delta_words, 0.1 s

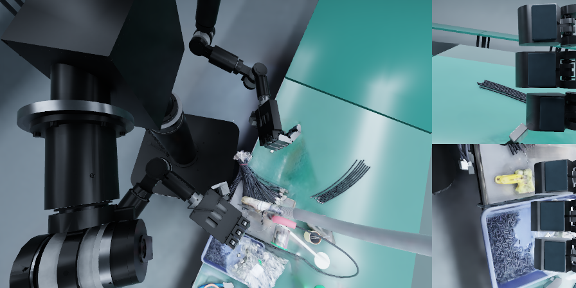R 41 756 3, -10 99 8, -25 -10 96, 31, tips -111 -67 129, -102 -102 127, -78 -121 128, -55 -140 121. L 291 782 293, 90 44 5, 31 -54 -78, 7, tips -112 72 126, -91 89 117, -63 101 116, -40 119 108. Base. Camera 920, 0 95 32, 100 0 0

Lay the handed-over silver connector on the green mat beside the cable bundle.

R left 9 down 21 near 51 tipnear 1 cw 14 tipleft 1 open 10t500502502i494492504m494491504r494492503 L right 5 down 22 near 9 tipnear 1 ccw 4 tipleft 14 close 1t500500500i500500500m500500500r500500500 B500500499
